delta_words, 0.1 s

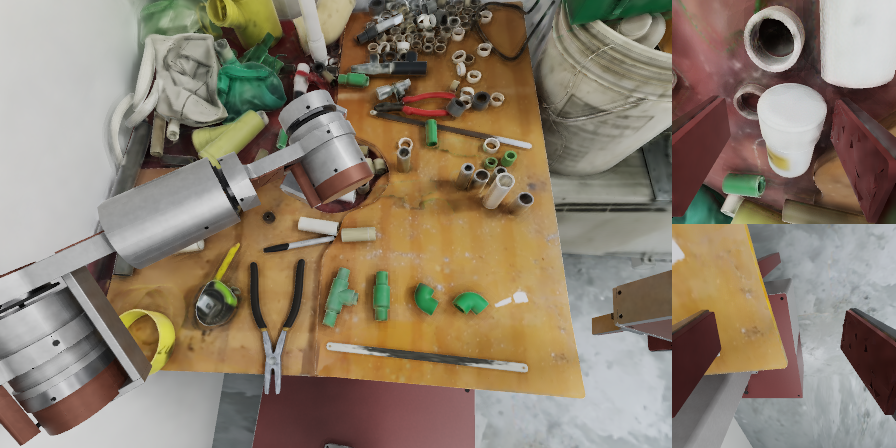R 309 507 16, -16 98 -7, 95 14 -28, 63. L -123 572 331, -16 94 31, -45 21 -87, 50. Camera 589, -14 93 35, 99 15 0

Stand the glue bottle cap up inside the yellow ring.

R right 0 L down 2 tipnear 1 close 1
